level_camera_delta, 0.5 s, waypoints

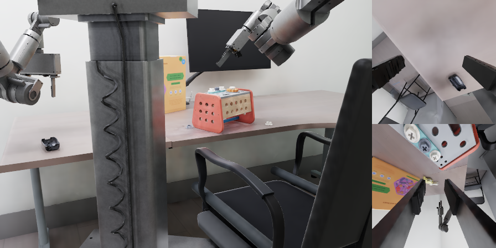R 146 85 1427, -63 78 2, 0 2 -100, 30. L -607 199 1342, -3 100 -2, 99 2 -13, 96. Camera 369, 0 24 97, 100 1 0

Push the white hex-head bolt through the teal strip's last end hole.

done
